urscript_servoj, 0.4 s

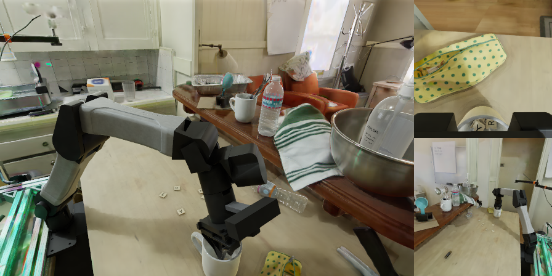R joints -47 126 119 -59 19 36, 313 -381 72, 3 -51 -86, -100 -5 0, 21. Camera 125 -590 488, 48 74 -47, 85 -53 3
servoj([-0.8226, 2.1923, 2.0779, -1.0281, 0.3277, 0.6269])
rq_move(182)

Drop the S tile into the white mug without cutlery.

servoj([-0.8082, 2.1872, 2.3227, -1.1892, 0.3239, 0.5955])
rq_move(177)
